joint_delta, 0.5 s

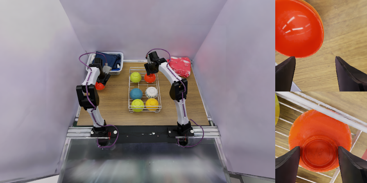R joints 24 133 128 -52 0 0, 505 -82 121, 48 21 -85, 40 -92 0, 52. L joints 3 109 93 -57 0 30, 397 348 116, 28 3 -96, -42 -89 -15, 55. Camera -165 49 952, 49 -1 -87, -1 -100 1

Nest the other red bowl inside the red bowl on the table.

R500507498496500500459 L499491501495500499502
